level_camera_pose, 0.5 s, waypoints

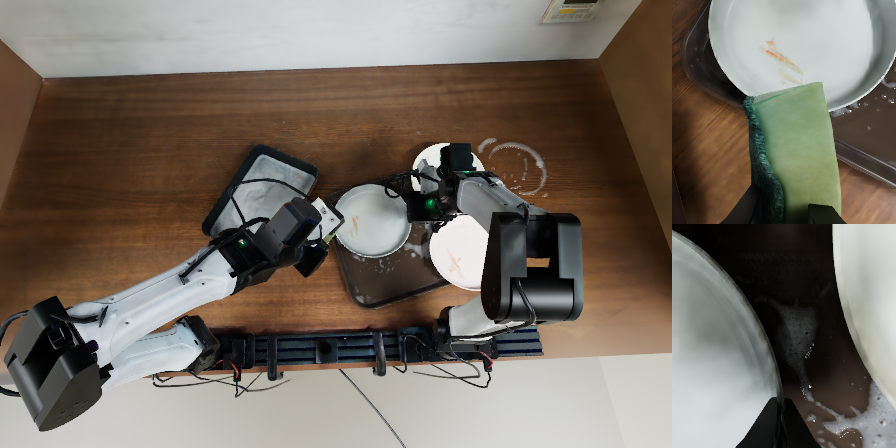R 170 813 342, -34 92 19, 94 32 14, 3. L -40 728 243, 40 83 38, 70 -1 -71, 18. Camera 843, -1 93 36, 100 1 0
R542703336466592519594532514003 L490682311540583538570499429018

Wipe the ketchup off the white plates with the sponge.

R542703335466592519594532514000 L492683307541583538568499427011
